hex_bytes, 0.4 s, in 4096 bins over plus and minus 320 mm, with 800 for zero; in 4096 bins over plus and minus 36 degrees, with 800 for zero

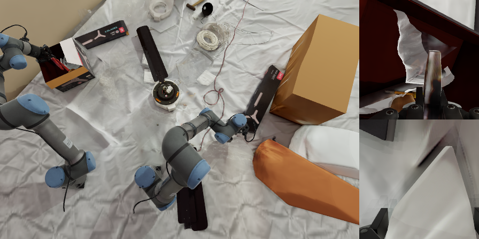R 326 1306 309, 0 100 -1, -7 -1 -100, 88. L -885 1124 806, 26 92 31, 57 -40 71, 15. Camera 1318, 0 95 30, 100 0 0

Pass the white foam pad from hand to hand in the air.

8037FA7F68008007DE8FF8018037FD7F6803805796
